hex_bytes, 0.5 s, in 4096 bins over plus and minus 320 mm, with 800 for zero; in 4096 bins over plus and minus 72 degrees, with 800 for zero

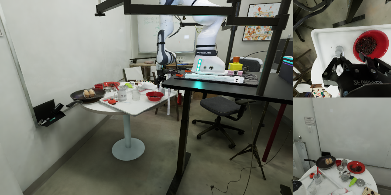R 128 368 1269, 0 100 0, -70 0 -72, 58. Camera 473, 0 35 94, 100 1 0

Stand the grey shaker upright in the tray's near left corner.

7EA74D7F18008008004F1
